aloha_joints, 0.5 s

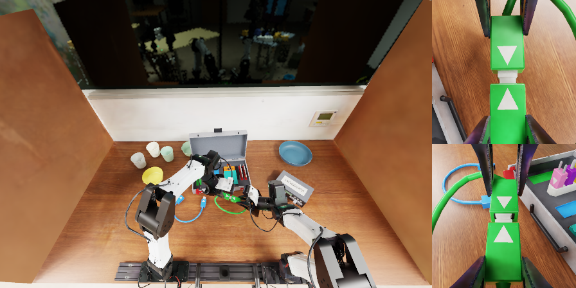R joints 8 74 26 3 -53 -40, 259 -72 121, 30 85 -43, 95 -32 1, 24. L joints -28 106 85 -63 30 81, 287 6 131, -17 -49 -85, -94 33 0, 24. Camera -75 20 878, 68 2 -74, 1 -100 -2
[-0.490, 1.855, 1.491, -1.102, 0.530, 1.410, 0.25, 0.144, 1.285, 0.456, 0.044, -0.922, -0.703, 0.25]

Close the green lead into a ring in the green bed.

[-0.499, 1.851, 1.491, -1.099, 0.530, 1.400, 0.00, 0.180, 1.290, 0.466, 0.067, -0.888, -0.676, 0.00]
